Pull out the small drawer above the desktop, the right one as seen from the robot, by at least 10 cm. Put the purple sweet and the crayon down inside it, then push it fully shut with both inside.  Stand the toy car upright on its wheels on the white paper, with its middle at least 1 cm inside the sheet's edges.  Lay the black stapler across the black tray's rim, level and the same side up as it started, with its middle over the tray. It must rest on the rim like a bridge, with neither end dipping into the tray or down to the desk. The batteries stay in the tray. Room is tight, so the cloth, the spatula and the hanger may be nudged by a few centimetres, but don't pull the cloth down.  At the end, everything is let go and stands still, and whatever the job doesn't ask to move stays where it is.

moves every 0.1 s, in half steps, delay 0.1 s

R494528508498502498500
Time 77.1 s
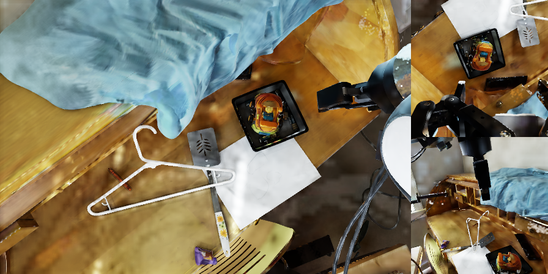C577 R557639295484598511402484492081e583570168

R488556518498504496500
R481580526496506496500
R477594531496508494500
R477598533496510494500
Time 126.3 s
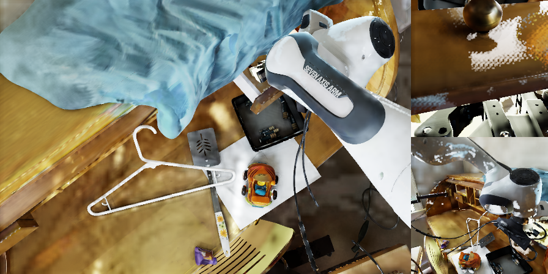C577 R531699340456586524425479438019e571587221

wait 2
R520458484
R543416473
R561378457
R572356438
R548384409494494492540
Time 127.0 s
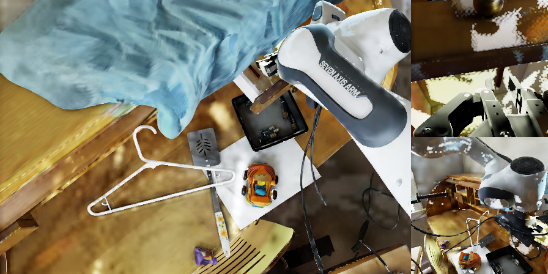C577 R536686340454585527425479438019e572583215

R519424388490490486540
R491460376488488482540
R485486396488490484540
R481498395490490482540
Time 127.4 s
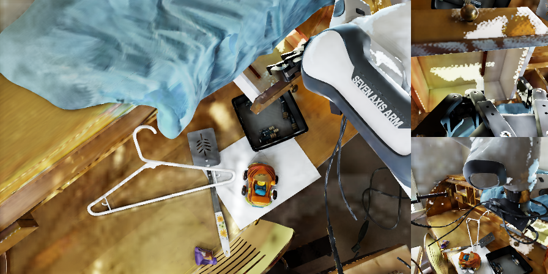C577 R537675329457587523428482433048e574577203

R481502395490490482533
R479502387490490480524
R484498404492492484515
R482504402492492482506
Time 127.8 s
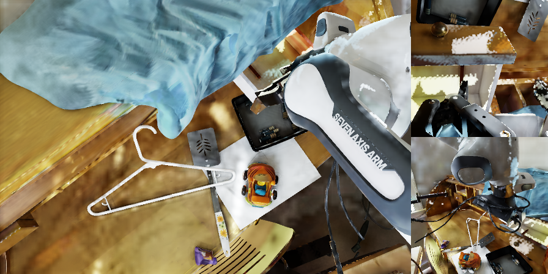C577 R532676317461590518432485428081e573574196

R484510400492492482500
R481518393492490480500
R486514412492494482500
R486516412494494482500
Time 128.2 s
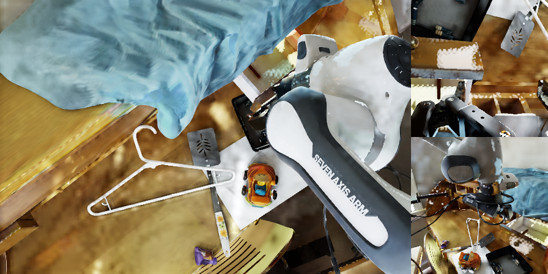C577 R527678305466593514436488424081e573572189

R484518410494492482500
R482524402494490480500
R488518418496494482500
R486518418498494482500
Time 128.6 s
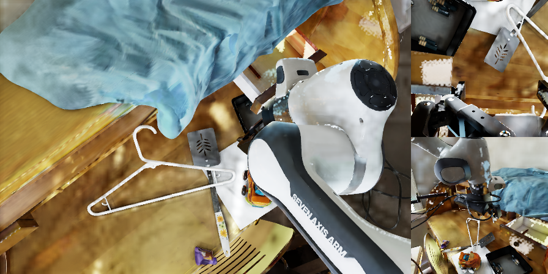C577 R522682294471595509440490420081e573571184

R486518416498494482500
R482522410498492480500
R488516424500494482500
R488516424500494482500
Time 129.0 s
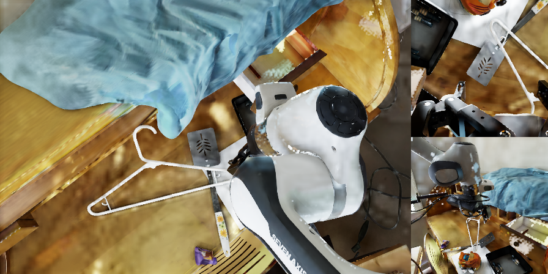C577 R517685282477597505445492417081e572571179

R486516422500494482500
R484520414500492480500
R488516428500494482500
R488516426500494482500
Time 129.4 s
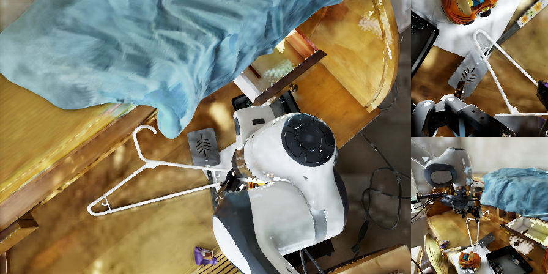C577 R512689271483599503450494414081e572570176

R488518424500492482500
R486522416500490480500
R492518430500494482500
R494520430500494482500
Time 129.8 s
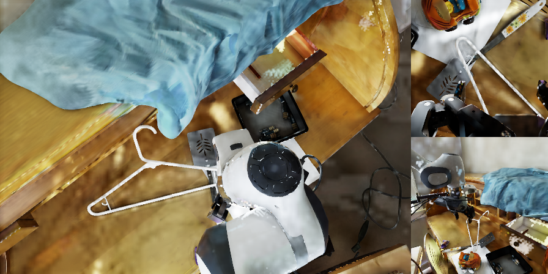C577 R508693261489599501455496411081e571570173

R494524428500492480500
R492532422501490478500
R496526434500494482500
R496532436500496484500
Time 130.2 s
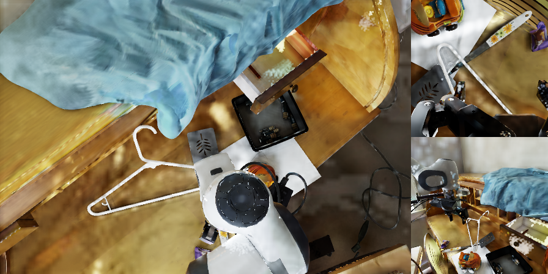C577 R504698250496600499461497408081e570570171

R496538436500496484500
R494546432502496484500
R493540446502498486500
R489548448502498490500
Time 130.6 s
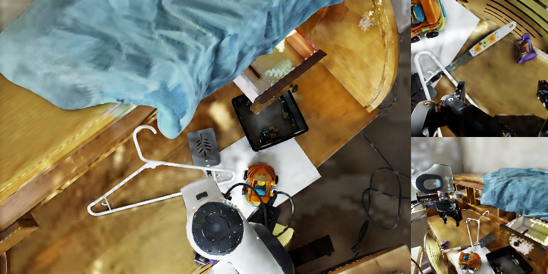C577 R502703240502600497464498407081e569571171

R489556450502498490500
R489564446502498490500
R491556454502498492500
R491552460502500492500
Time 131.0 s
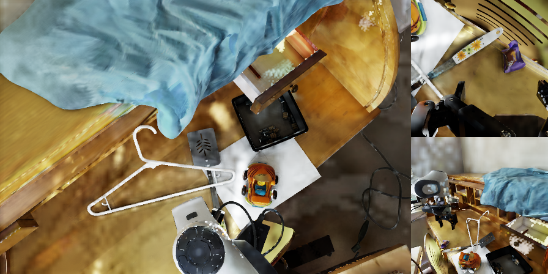C577 R500711231505600496467498406081e566571174

R493546470504500494500
R493542474504500494500
R495538478504500494500
R496532480504502496500
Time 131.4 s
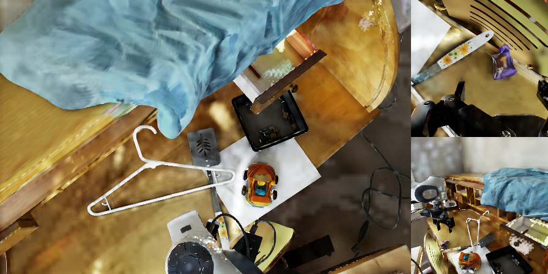C577 R499717226507600496468498405081e564572178

R496526484
R498522488504502496500
R498520488504502496500
R498518488
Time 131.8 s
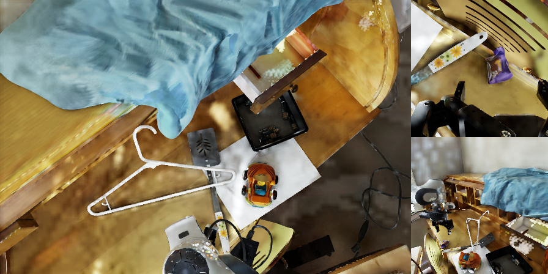C577 R499720224508600496468498405081e562572180

R496518488
R498516492504500496500
R500512496
R500508498
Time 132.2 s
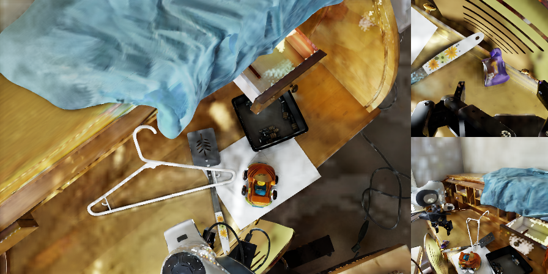C577 R499722222509599495469498405081e561572182

R498504500
R498502502506504498500
hold
hold
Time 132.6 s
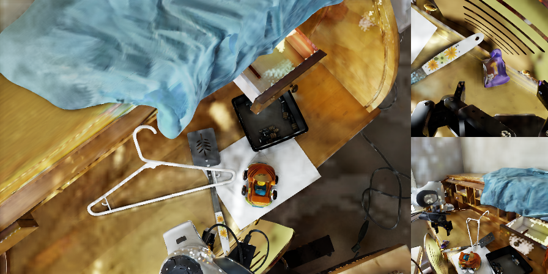C577 R498723222510599497468500405081e561573182

hold
hold
hold
hold
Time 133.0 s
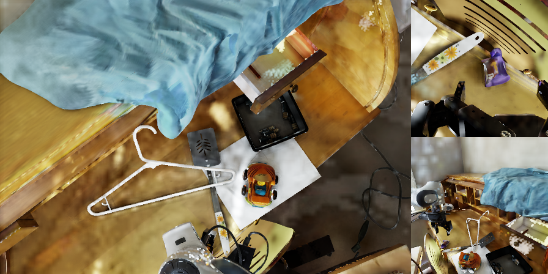C577 R498723222510599498468501405081e561573183

hold
hold
hold
R496528500
R492556500
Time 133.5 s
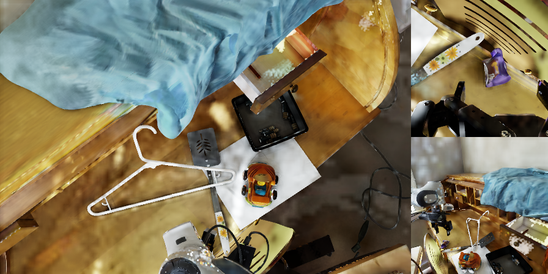C577 R498723223510599498468501405081e560573185

R492576498
R490582496494502500500
R490570496492504500500
R488558500494504500500
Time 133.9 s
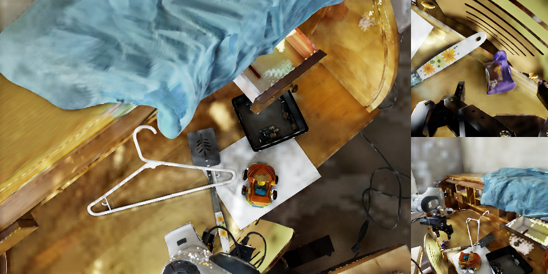C577 R499733222510599498468502405081e556576193

R488544504
R488536504
R490528504
R492524506
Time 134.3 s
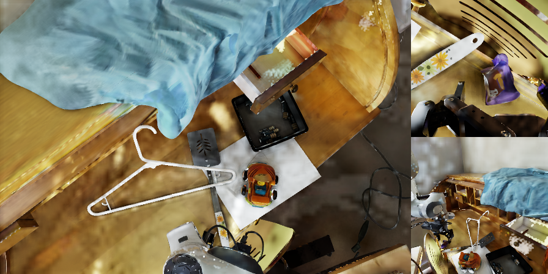C577 R498740222510599497467500405081e553580201

R492516506
R492514506
R492514506
R494512508
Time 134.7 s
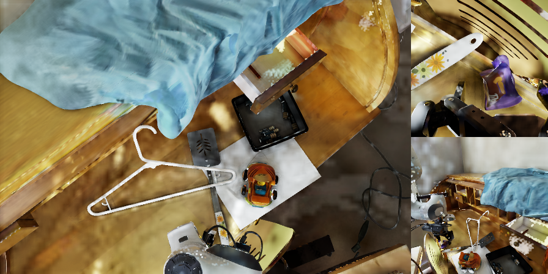C577 R498742221510599497467500405081e551581203

R494510508
R494508508
R494506508
R494504508
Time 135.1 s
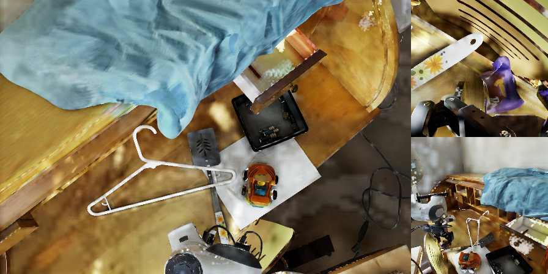C577 R499744221510599496467500406081e550582204

R494502508
R492500508
R492500508
R494500506
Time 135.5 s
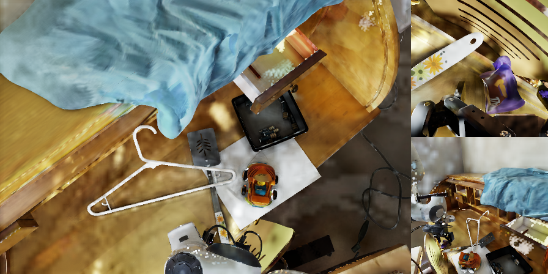C577 R498744222510599497467500406081e550582205

R498500504
hold
hold
hold
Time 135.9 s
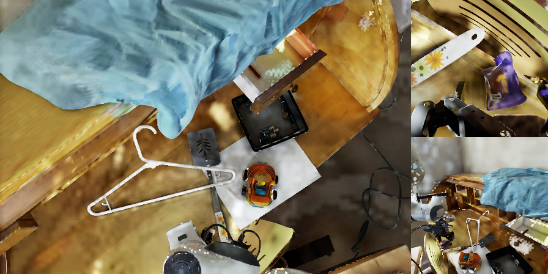C577 R497744222510599497467500406081e549583205

hold
R502498500500500500460
R502498500500500500460
R502498500500500500460
R502498500500500500460
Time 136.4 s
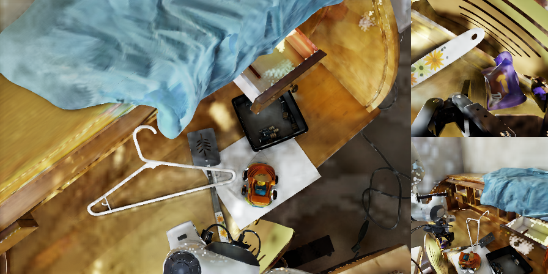C577 R497744222510599497467500406059e550583205

R502498500500500500460
R508498498498500498460
R510498500498500498460
R510498500498500498460
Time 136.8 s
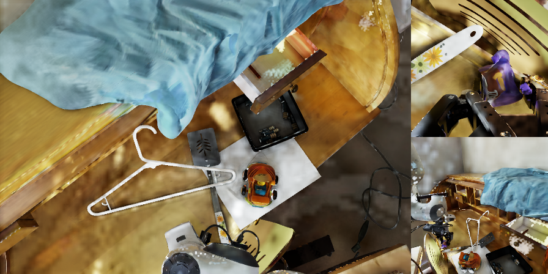C577 R496743222509600497468500405046e550582204

R510498500498500498460
R510498500
R510498500
R510498500
R510498500
R504468508
R498438518
R489410526
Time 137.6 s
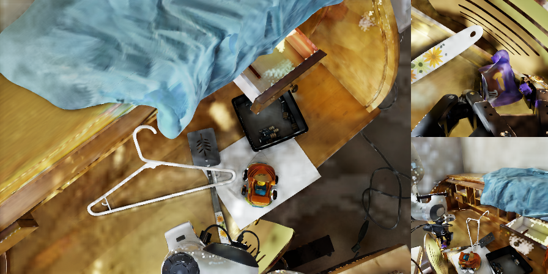C577 R496742222510599496467500406045e551581203

R485390530
R493410522
R502440510
R510468500
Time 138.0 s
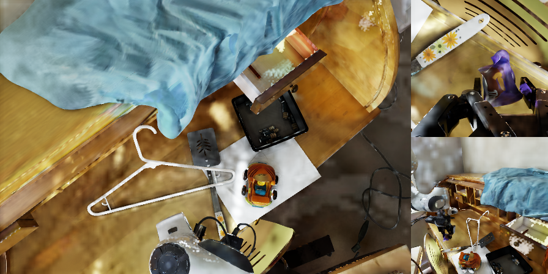C577 R493730227510599498466501406045e555578197

R512486494
R512492492
R512492492
R510492494
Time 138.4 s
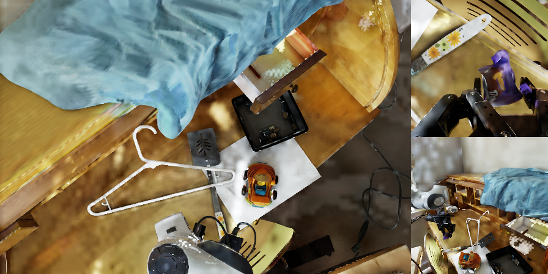C577 R493729227510599497467500406045e556576195

R508492496
R506492498
R502494498
hold
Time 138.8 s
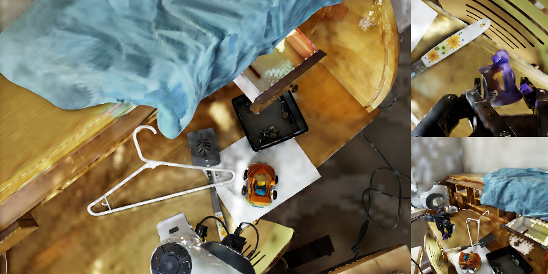C577 R494728226510599496468500405045e557576193

hold
hold
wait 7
R513474536502506506490
R526446573506512510490
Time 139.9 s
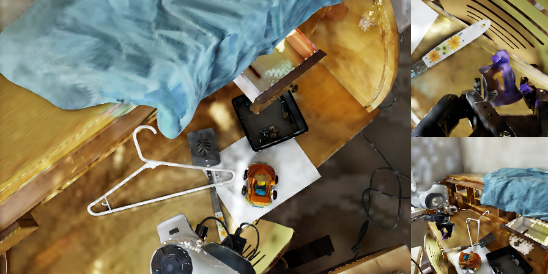C577 R495728226510599496467499406045e558575191

R539418605508516514490
R551402623512516516490
R557394623514516516490
R557394619514516516490
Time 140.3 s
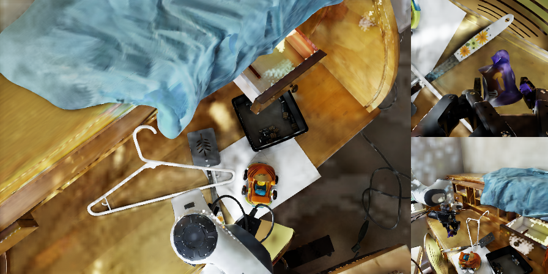C577 R500716243501600498458499409045e563573186

R557396613512516516490
R557400613512516516490
R559404615510516514490
R561406616508518514490
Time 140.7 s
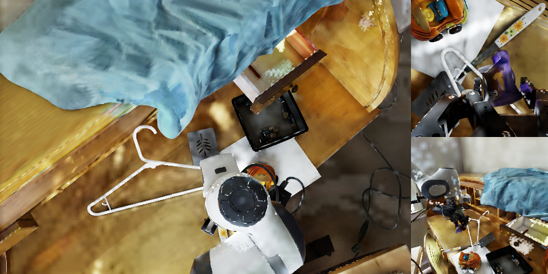C577 R508702261492600505450500414045e568571178

R558420603502516510490
R552432591496516506490
R546442581494514502490
R531460561494510502490
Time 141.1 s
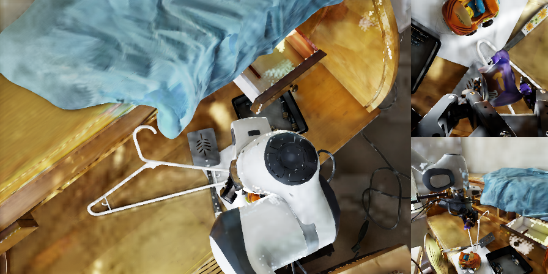C577 R517690275488599506442498419045e571570176

R530466563494510500490
R534470567492512500490
R542466579492514500490
R536476569494512500490
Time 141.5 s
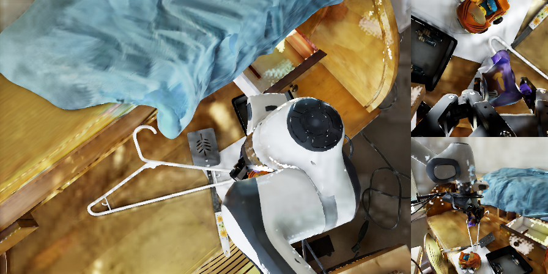C577 R522684282488599504437495422045e572571178

R540476573494512498490
R544476575492512498490
R550472583492512496490
R544480573492510496490
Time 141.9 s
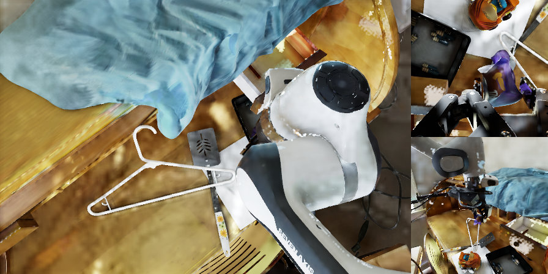C577 R527678290486599502432492427045e572571182

R546480579492512494490
R550482583492512494490
R556478591492514494490
R548484579494514494490
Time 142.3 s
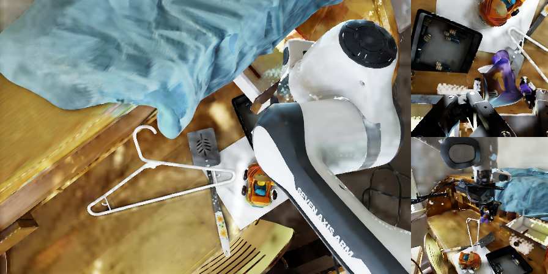C577 R533673299485599500429489431045e573572188

R544494587500514496490
R540502595506512498490
R536506595508512500490
R527516607520510504490
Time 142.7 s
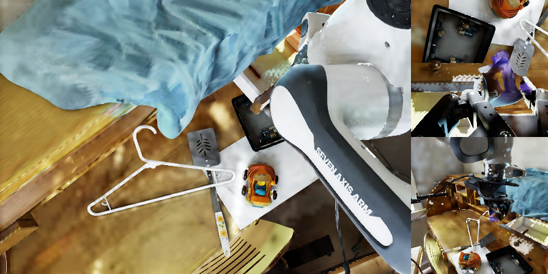C577 R538670309484599501426489434045e573573194

R519526616530508511490
R511530604530506511490
R508536602532504513490
R507540604534504515490
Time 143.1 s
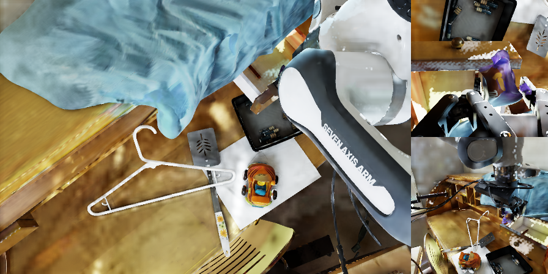C577 R539671323478596516424493435045e574575200

R508540594532504515490
R510552592532504513490
R508560590532502513490
R506556572524502509490
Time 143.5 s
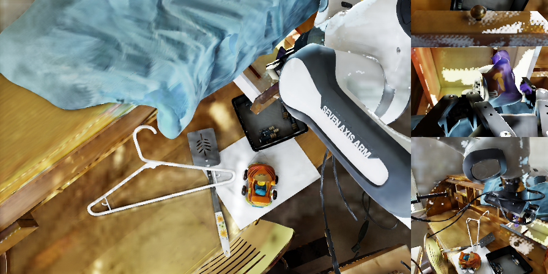C577 R539675336470590531423497436045e574578205

R505570558516502504490
R505576546508502500490
R503570540506502498490
R503566540
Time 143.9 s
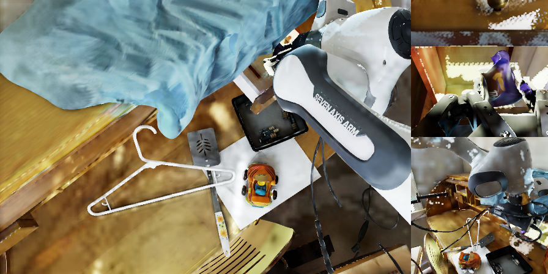C577 R539684340468588535423498436045e574581211

R501558540
R501552538
R501546534
R503542532
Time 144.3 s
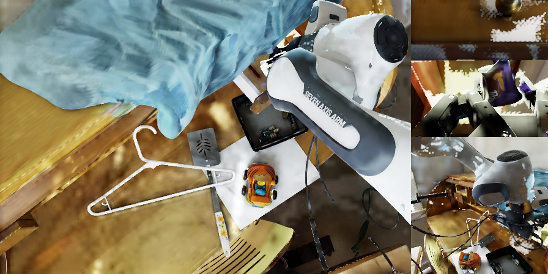C577 R538690343469588535423498436045e573583216

R503536530
R503532528
R503532526
R505532526
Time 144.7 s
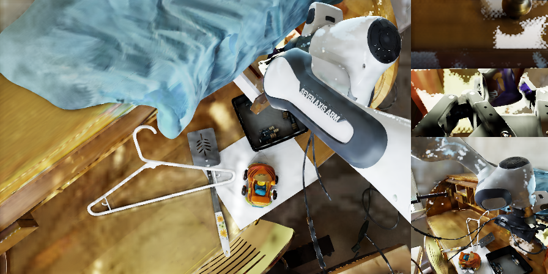C577 R538694344469588535423498436045e573585218

R505528524
R505526524
R505522522
R506518520
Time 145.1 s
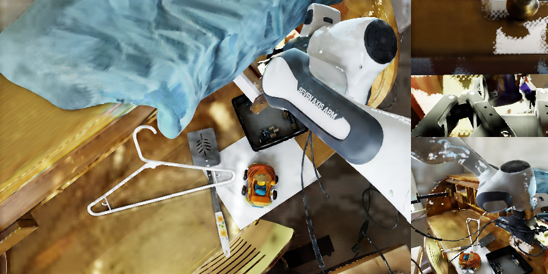C577 R538695345469588535423498436045e573586220

R506516518504500500516
R506516518504500500516
R506516516504500500516
R504512512502500500511
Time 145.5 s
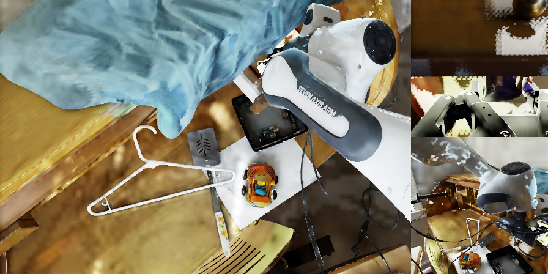C577 R538697346469588537423499436059e573587221

R502506506
hold
hold
R498496498
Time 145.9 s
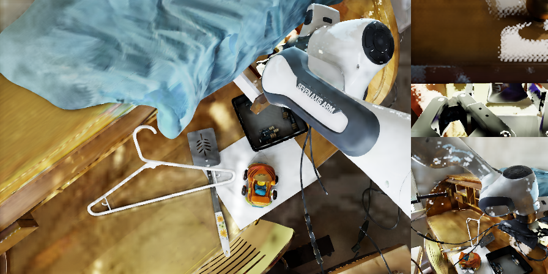C577 R538698348469587537423499436062e573588222

R500498496
R500498496
R502498496
R502498496
R502500496
R502498496
R500498496
R500500496
R500500496
R500500496
R500500496
R500498496
R500500496
R500500496
R500500496
R500500496
R500498496
R515458478
R529418463
R543382445
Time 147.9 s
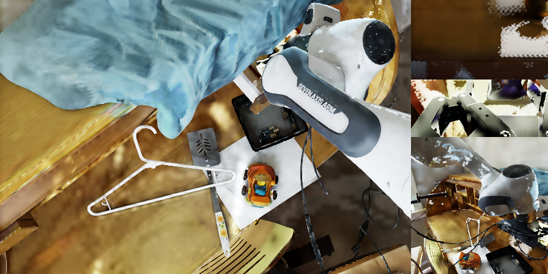C577 R539695347469587537423500436062e574586219

R554362431
R558396415498500500519
R558438405498502500519
R558478401500500500517
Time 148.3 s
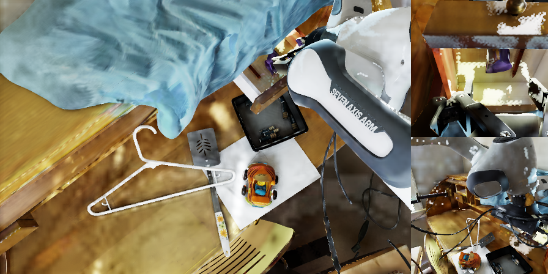C577 R547677338468587538423500436073e575578206

R542500427498500498508
R542516431
R542522431500500500500
R548528425
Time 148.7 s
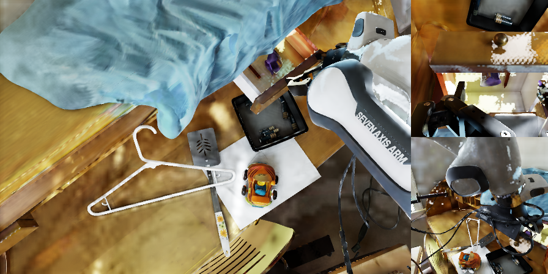C577 R552678327468587537423499436081e576574197

R541548445506500502500
R529566467508502500500
R516584486510502500500
R508566500508502498500
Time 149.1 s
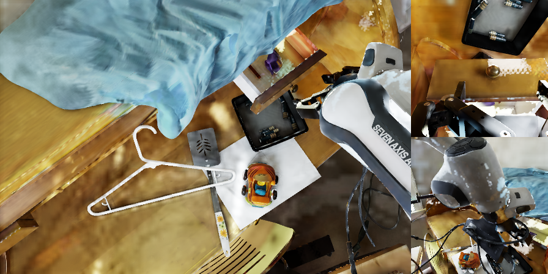C577 R557686318465586538423498436081e576573194

R491568524510500500500
R477570545512500504500
R471570555512500504500
R460556577514502506500
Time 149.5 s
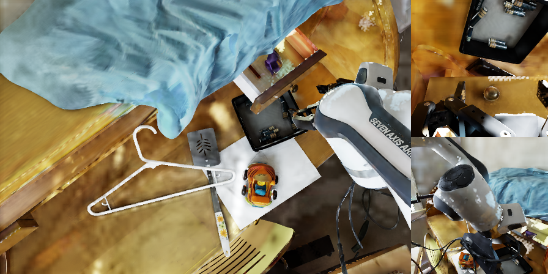C577 R555695318463583542423498436081e576575199

R450538595516502508500
R450522597516502508500
R447514603518502510500
R445512605520502510500
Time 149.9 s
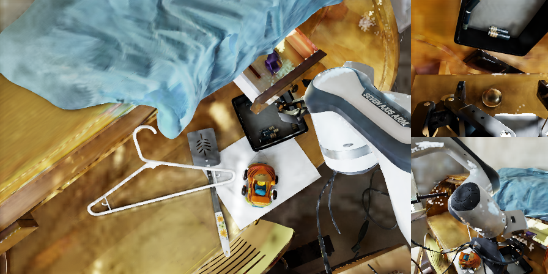C577 R548699326459578547423498436081e575579208

R450512599518502510500
R445512605518502510500
R443512609518502512500
R448512601516502510500
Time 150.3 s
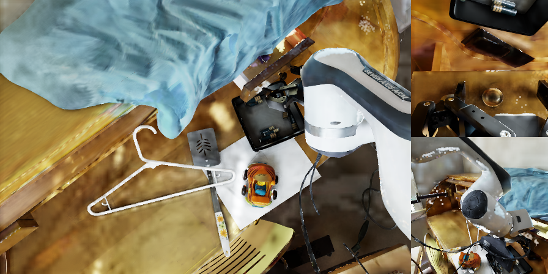C577 R540699336454571553423499436081e575583216

R448514601514502508500
R448514601512502506500
R452514597510502504500
R454514593506504502500
